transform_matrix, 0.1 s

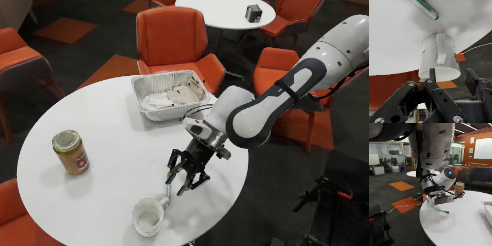R 582 141 128, 19 68 -71, -96 27 0, 46. Camera 412 458 769, 31 -63 -71, -86 -51 7
matrix: -0.193 -0.963 0.186 0.582 -0.684 0.268 0.678 0.141 -0.703 0.004 -0.711 0.128; gripper: 0.046

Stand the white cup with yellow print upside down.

matrix: -0.180 -0.966 0.185 0.586 -0.682 0.258 0.684 0.136 -0.709 -0.003 -0.706 0.125
